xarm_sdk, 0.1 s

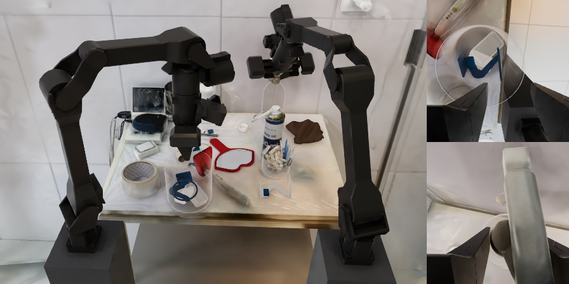R 513 -143 160, 55 13 -82, 23 -97 0, 27. L 128 77 171, -13 1 -99, -99 -8 13, 41. Camera -610 -26 741, 80 5 -59, 6 -100 0
right.set_servo_cartesian([512.7, -143.0, 160.1, -179.7, -34.7, 13.1])
right.set_gripper_position(270)
left.set_servo_cartesian([128.3, 76.9, 171.3, 172.3, 1.0, -85.5])
left.set_gripper_position(402)

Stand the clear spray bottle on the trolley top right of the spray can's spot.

right.set_servo_cartesian([512.8, -143.0, 160.4, -179.3, -35.3, 12.8])
right.set_gripper_position(516)
left.set_servo_cartesian([128.3, 76.9, 171.5, 172.4, 1.0, -85.5])
left.set_gripper_position(399)
